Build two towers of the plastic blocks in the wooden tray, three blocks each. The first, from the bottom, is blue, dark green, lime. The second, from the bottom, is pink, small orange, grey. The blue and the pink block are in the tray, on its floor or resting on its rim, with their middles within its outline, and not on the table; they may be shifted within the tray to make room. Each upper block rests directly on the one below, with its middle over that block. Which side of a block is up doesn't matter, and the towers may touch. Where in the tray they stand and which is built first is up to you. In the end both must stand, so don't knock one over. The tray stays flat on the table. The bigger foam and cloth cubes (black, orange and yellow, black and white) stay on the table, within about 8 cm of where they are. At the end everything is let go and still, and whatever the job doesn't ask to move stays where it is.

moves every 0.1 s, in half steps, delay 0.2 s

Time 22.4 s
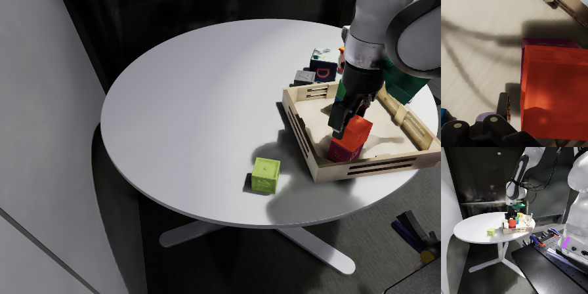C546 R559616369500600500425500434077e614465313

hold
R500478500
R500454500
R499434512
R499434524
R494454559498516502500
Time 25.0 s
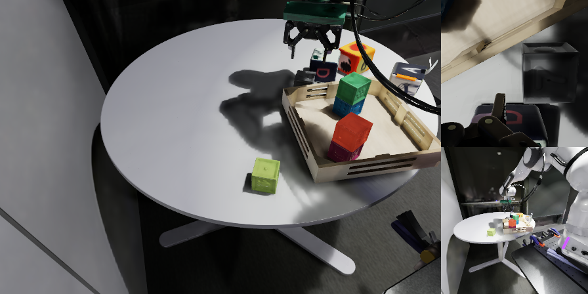C546 R552613438500600500408500539082e603499340

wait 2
R498520498500498500500
R498542498
R496564500502496500500
R496568504
R496554504
R498544504
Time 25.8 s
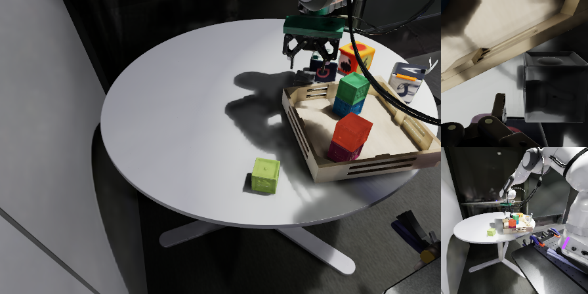C546 R552622437500600500407500537082e602502342

R498532504
R498526504
R498514504500498500460
R498506504500500500460
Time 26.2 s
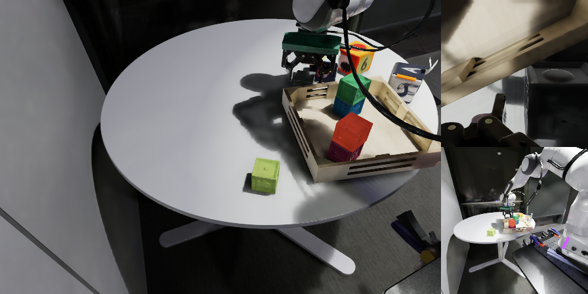C546 R552631437500600500407500537082e601508343

R498500504500500500460
R498502502500500500460
R498502502500500500460
R500502502500500500460
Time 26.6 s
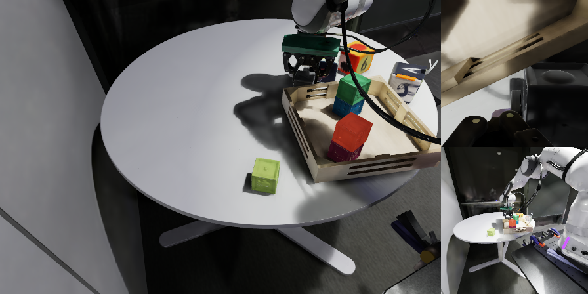C546 R552632437500600500407500537055e601509344

R500504502500500500460
R500504502500500500460
R500502502500500500460
hold
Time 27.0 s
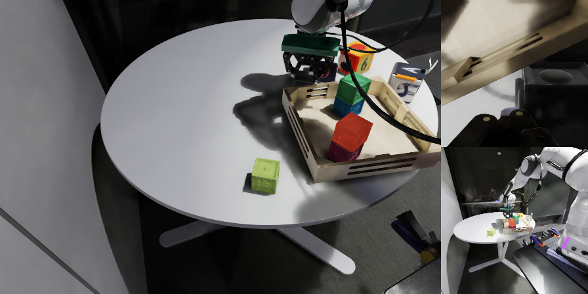C546 R552632437500600500407500537049e601509344

hold
R500480502
R500458502
R500426498
R501412494
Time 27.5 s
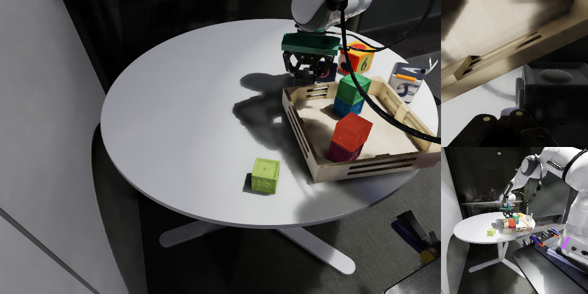C546 R552630438500600500407500537049e601508343

R498416466500488500490
R495428438500478500490
R494436404500464500490
R493438392500454500490
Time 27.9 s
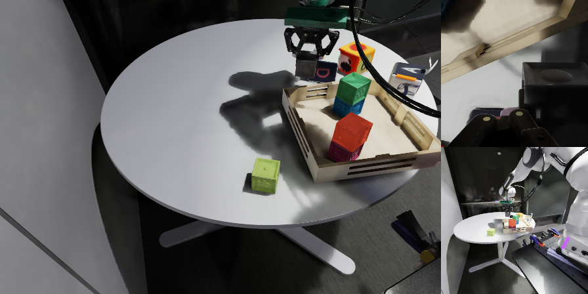C546 R551613434500600500405500531049e603496338

R500450383500448500490
R506460383502444500490
R517470379502442502490
R527474378500442502490
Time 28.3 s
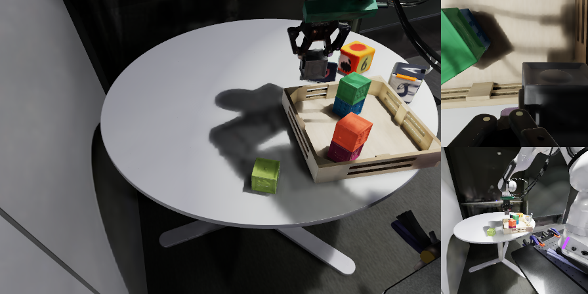C546 R549601412501600499400501495049e608477325

R538482381500446502490
R538486383500448500490
R535492396502458502490
R532492408500470502490
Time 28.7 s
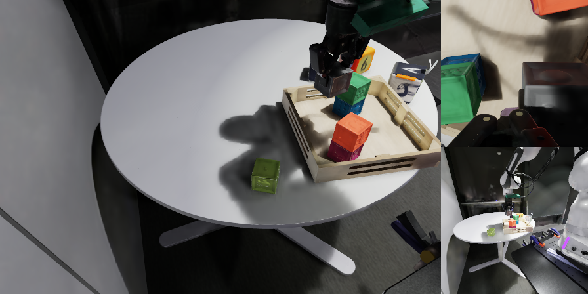C546 R555597386500600499412500453049e615464310

R527496433500480502490
R521498450500488500490
R510498477500494500490
R503498494
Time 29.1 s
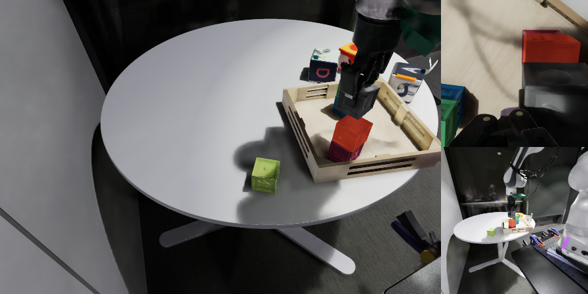C546 R561596369500600500424500435049e620457298

R498498504
R500500500
hold
hold
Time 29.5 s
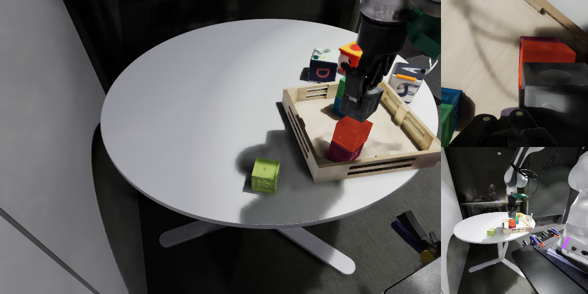C546 R561596367500600500425500434049e620457297

hold
R504518498500502500490
R506536497500506500490
R502544500
R500536504
R498516504
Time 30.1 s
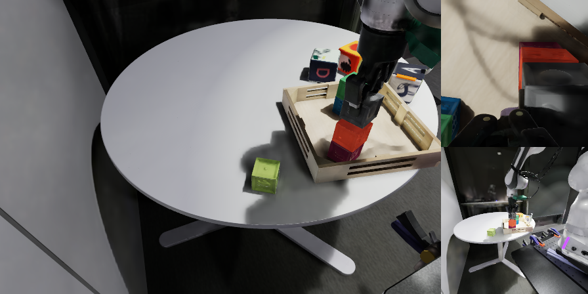C546 R562600366500600499423499436049e619457299

R498506502
R498504502502500500528
R500504502502500500528
R500504500502500500528
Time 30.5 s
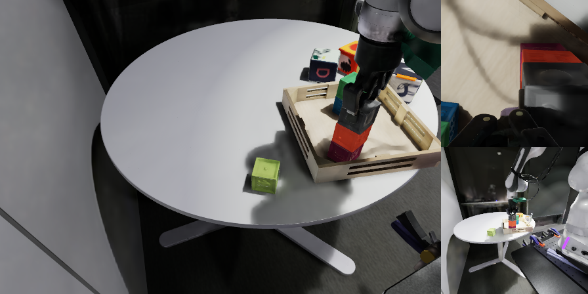C546 R562603367500600499423499436049e618459302

R500502500500500500521
R498502500500500500512
hold
hold
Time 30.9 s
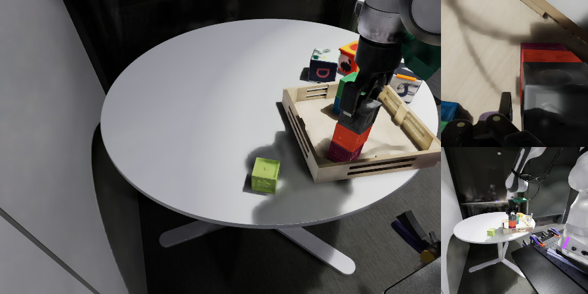C546 R562604367500600500423500436075e618459302

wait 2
R500474500
R500446500
R489418493500504500500
R474414487498506500500
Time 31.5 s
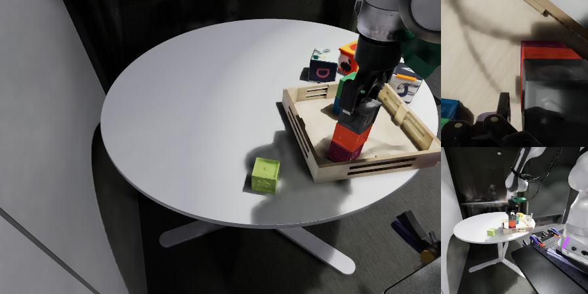C546 R562601367500600500423500436077e619458300

R445446478498520500500
R425472474498532500500
R398512465500546500500
R386530464500560498500
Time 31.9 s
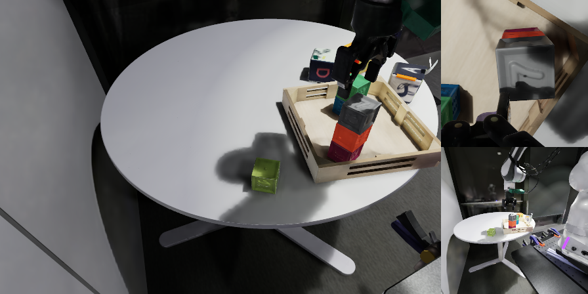C546 R553586365499600500416499445077e620456292

R380550466500566498500
R430532485500540500500
R434536485502542500500
R427554480500556500506
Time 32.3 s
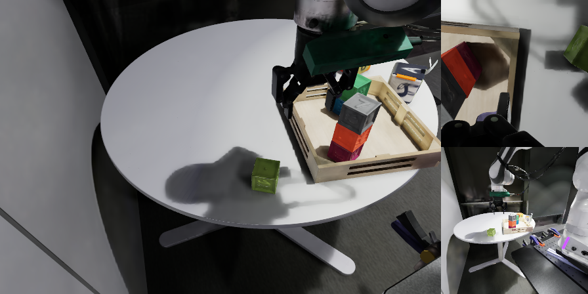C546 R530593357500600500401500484077e610461300

R398584465500554498506
R436584485500538498505
R477562507502524500500
R496526504502510502500
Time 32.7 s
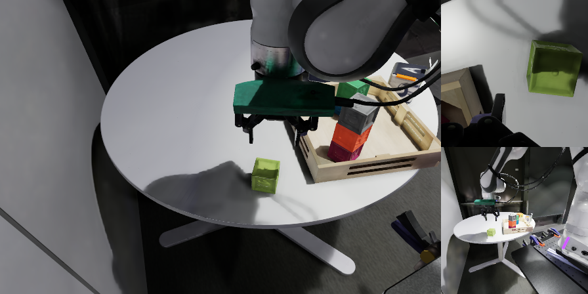C546 R515607351500600499402500521083e599469307

R496508496
R500492498
R504494502
R504498500
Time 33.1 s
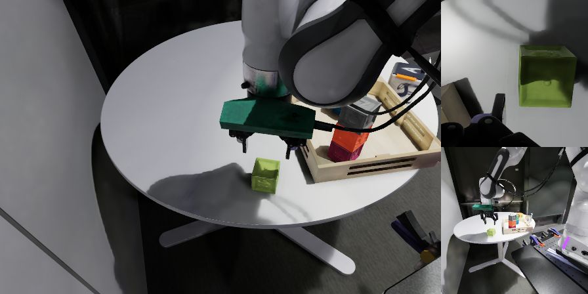C546 R513613352500600501404499528083e594473310

hold
hold
hold
hold
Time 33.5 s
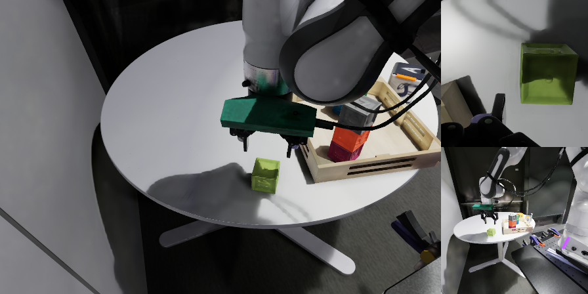C546 R513612352500600501404500528083e595473310

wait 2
R500522500
R500542500
R498564502
R496568504500502500500
R496556504
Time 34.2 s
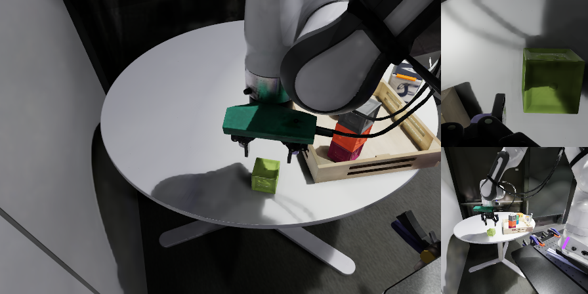C546 R514618351500600500404500528083e593475311

R496548504
R496534504
R496528502
R498514504502500498460
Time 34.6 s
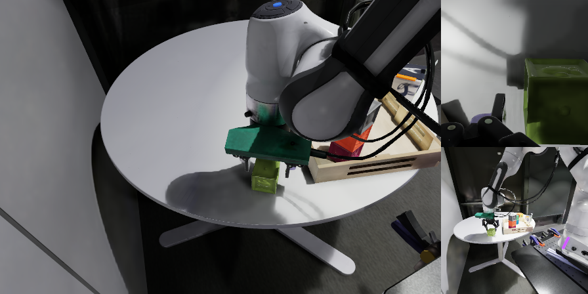C546 R513629351499600499404500528083e588481315

R498506504502500498460
R498502502502500500460
R498502502502500500460
R500502502502500500460
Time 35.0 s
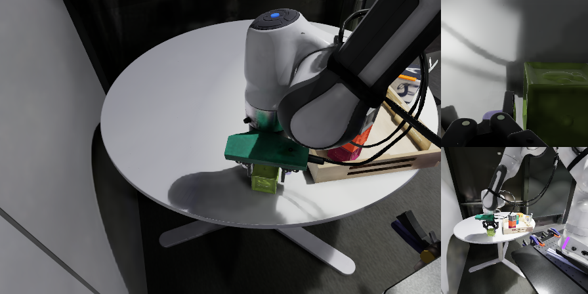C546 R513632352500600500404500528065e587483315

R502502502500500498460
R502504502500500498460
R500504502500500500460
R500502502500500500460
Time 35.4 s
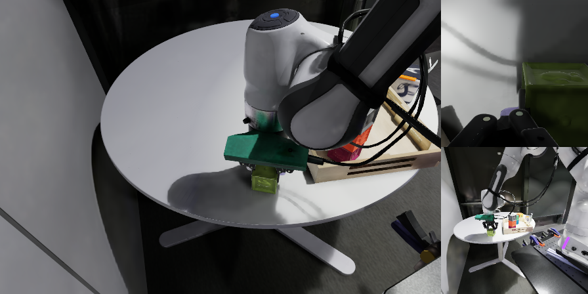C546 R513632352500600500404500528049e587483315

hold
R500478502
R500454502
R509428511500496500490
R518422516498490500490
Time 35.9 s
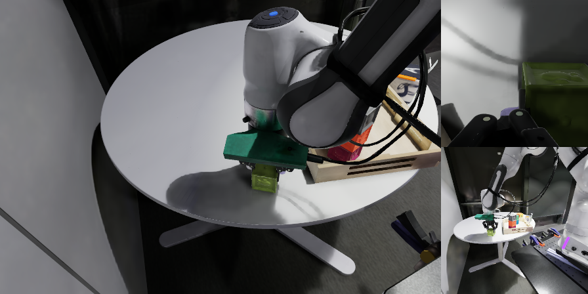C546 R513630352500600500404500528049e588482315

R541426550498480500490
R558428572498472500490
R570430587498468500490
R567434581498464502490
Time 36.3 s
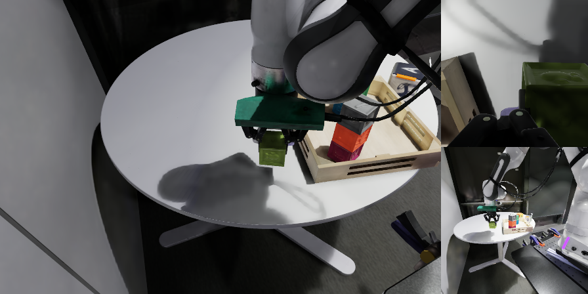C546 R519614360501600501402500517049e596474313

R573448577498460502490
R583456578498458500490
R595466576498458500490
R596470572498458502490
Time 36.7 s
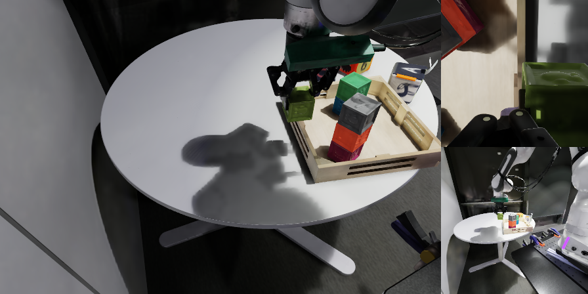C546 R535602379500600501401500489049e607468314

R600480568498462502490
R601484566498464500490
R590488557498470500490
R580490550500476502490
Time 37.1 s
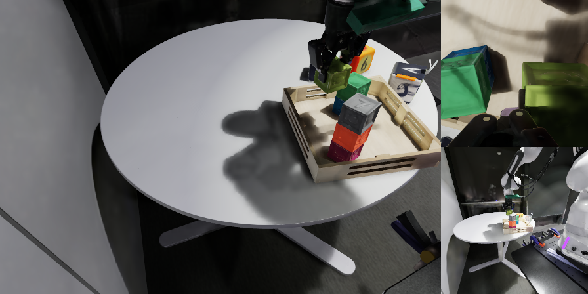C546 R557597396500600500408500460049e616466316

R558494534500484502490
R543496524500490502490
R517496508
R500496502
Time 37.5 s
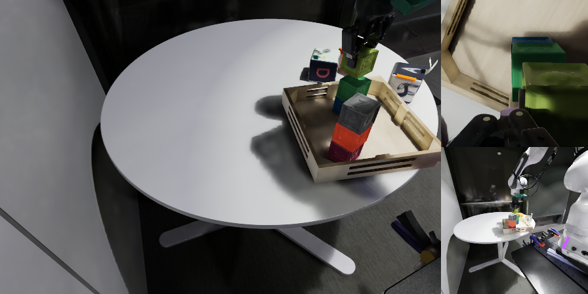C546 R574596406500600500416500446049e622466318

R494496499
R496496498
R498496500
R498496500
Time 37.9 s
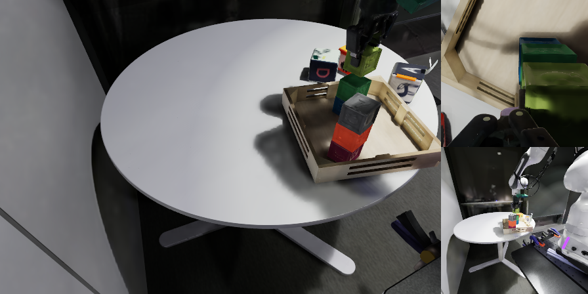C546 R575596407500600500416500445049e622466318

hold
hold
hold
hold
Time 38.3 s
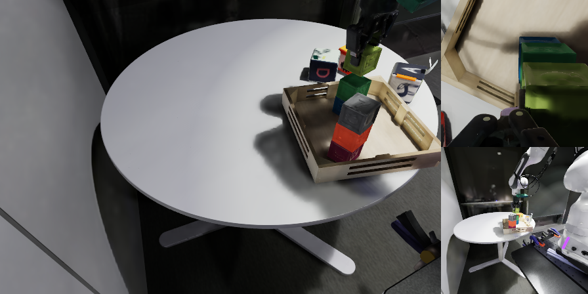C546 R575596407500600500416500445049e622466319

R500518498
R500538498
R498546500
R500536504
R500514504
R500506502
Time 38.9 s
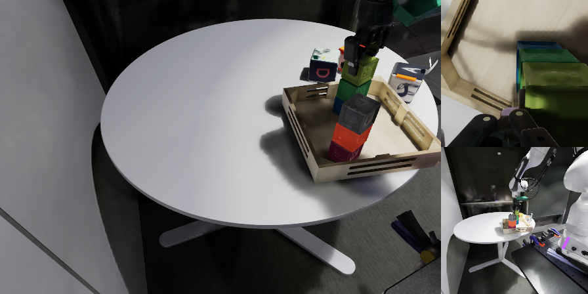C546 R575603406499600500417499445049e622468321

R500504502500500498528
R500504502500500498528
R500504502500502498528
R500504502500502498521
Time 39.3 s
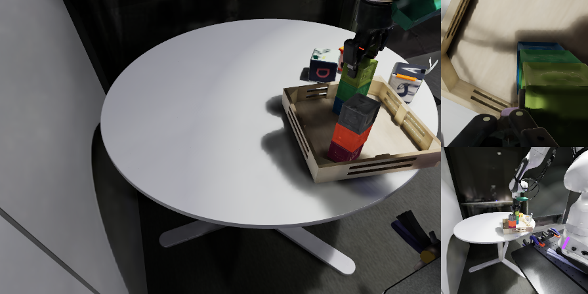C546 R575604406499600500417499445052e622469322

R500502502500500500512
hold
hold
hold
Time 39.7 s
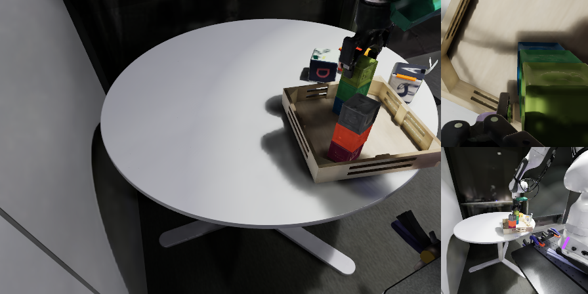C546 R575604406500600500416500445077e621469322

R500482500
R500462500
R500430498500500500505
R500414496500500498505
R502414496500500498511
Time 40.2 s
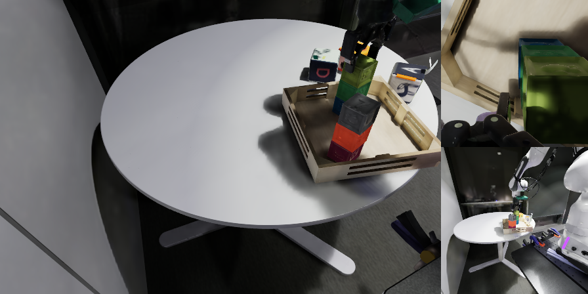C546 R575599407499600500416500445077e622467320

R502420498498500500507
R502438498498500502506
R500448498
R500476496
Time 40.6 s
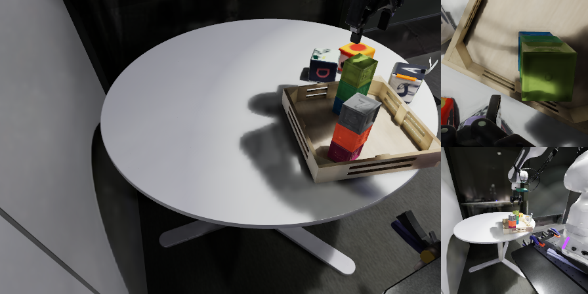C546 R575581407500600500416500445089e624462312

R500494498
R502504500
hold
hold
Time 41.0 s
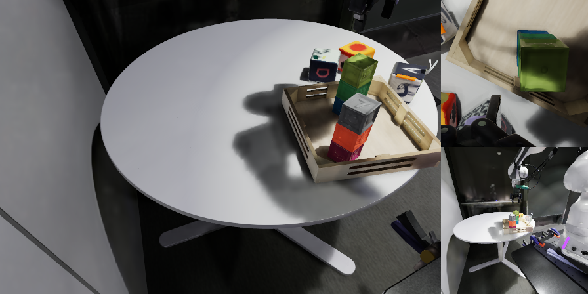C546 R575576406500600500416500445089e624460309

hold
hold
hold
hold
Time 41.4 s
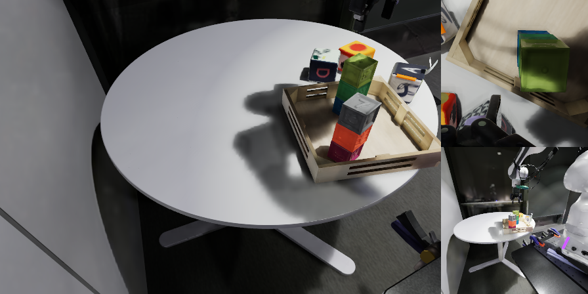C546 R575577407500600500416500445089e624461309

hold
hold
hold
hold
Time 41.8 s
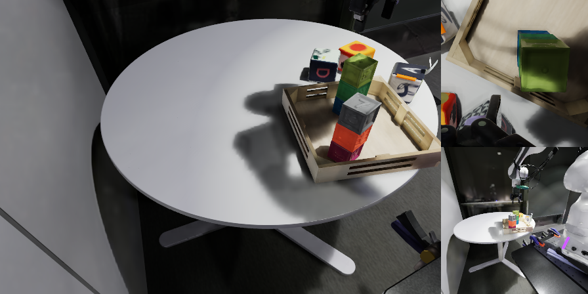C546 R575577407499600500416500445089e624461309

hold
hold
hold
hold
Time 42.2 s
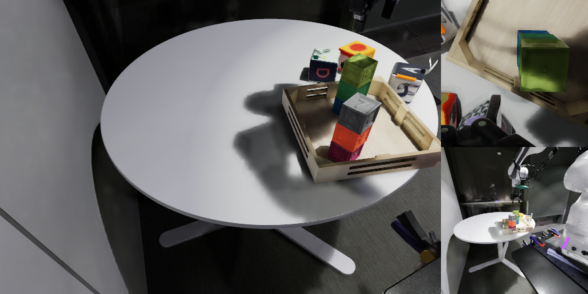C546 R575577407499600500416499445089e624461309

done
